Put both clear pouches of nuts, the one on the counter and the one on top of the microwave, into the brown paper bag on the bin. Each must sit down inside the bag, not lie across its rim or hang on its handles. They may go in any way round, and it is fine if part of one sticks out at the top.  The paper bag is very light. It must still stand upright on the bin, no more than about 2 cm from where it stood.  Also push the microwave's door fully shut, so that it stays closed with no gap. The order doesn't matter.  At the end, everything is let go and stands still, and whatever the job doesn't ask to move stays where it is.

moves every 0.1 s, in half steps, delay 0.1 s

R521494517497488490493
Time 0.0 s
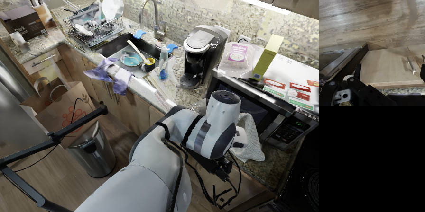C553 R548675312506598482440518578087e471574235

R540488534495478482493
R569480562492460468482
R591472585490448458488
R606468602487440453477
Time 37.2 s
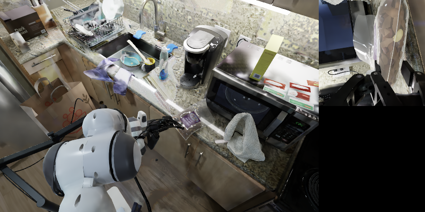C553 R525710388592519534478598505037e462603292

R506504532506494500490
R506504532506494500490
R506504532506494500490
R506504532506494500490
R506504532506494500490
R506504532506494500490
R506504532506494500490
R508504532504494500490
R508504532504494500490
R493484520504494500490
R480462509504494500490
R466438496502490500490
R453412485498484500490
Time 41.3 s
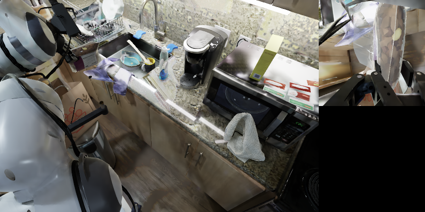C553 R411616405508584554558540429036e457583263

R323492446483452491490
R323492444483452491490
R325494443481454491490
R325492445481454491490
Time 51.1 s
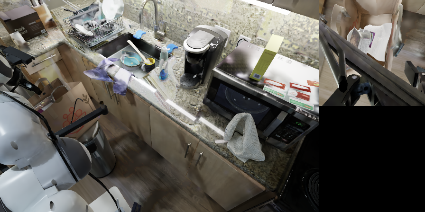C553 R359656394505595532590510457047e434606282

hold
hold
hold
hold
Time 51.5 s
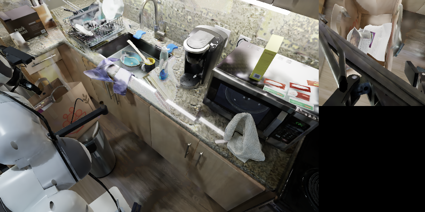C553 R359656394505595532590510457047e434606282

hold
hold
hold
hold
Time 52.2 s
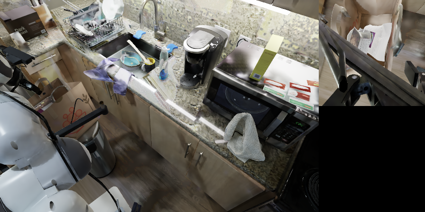C553 R359656394505595532590510457047e434606282

done
